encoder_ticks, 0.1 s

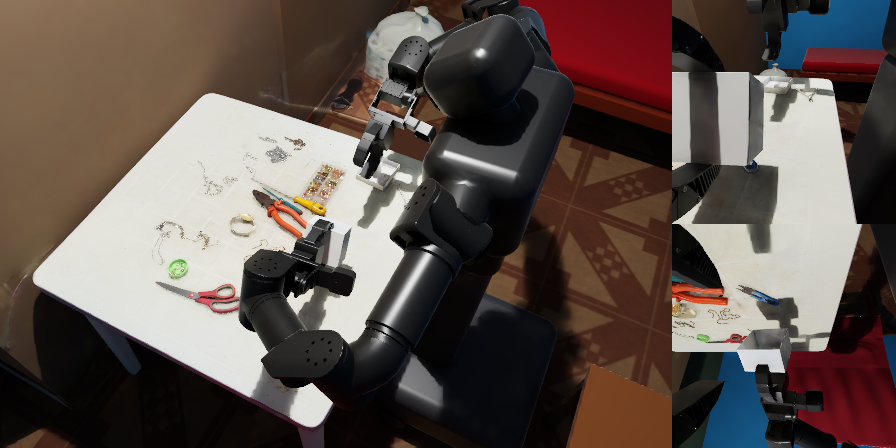R joints -47 -68 71 -123 37 -32 11, 283 -19 166, 3 90 -43, 2 43 90, 94. L joints -35 84 -58 -115 -41 -48 -4, 277 158 121, 5 -82 -57, -8 57 -82, 84. Camera -81 794 1232, 27 -51 -82, -89 -46 0
1517,1269,2853,648,2467,1688,2173,94,1649,2998,1392,738,1585,1503,2002,84

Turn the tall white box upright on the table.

1621,1344,2843,761,2612,1660,1882,94,1690,2904,1379,789,1477,1512,2250,74
